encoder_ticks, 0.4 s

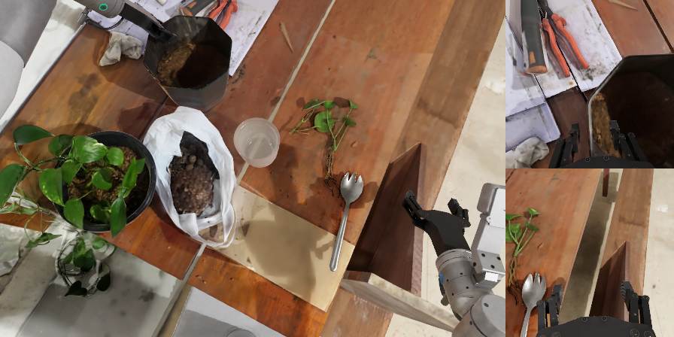R joints -7 19 -2 -124 30 62 -10, 464 -211 127, 78 16 -60, 18 -98 -3, 72. L joints -83 45 87 -38 -48 44 -55, 617 396 140, 38 -32 -87, -48 -87 11, 39. Camera 217 48 769, 28 10 -95, 36 -93 0
1964,2269,2027,634,2390,2754,1936,72,1103,2555,3042,1611,1497,2553,1425,39

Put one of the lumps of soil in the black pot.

1964,2269,2027,634,2390,2754,1936,72,1138,2732,2917,1293,1350,2698,1678,21
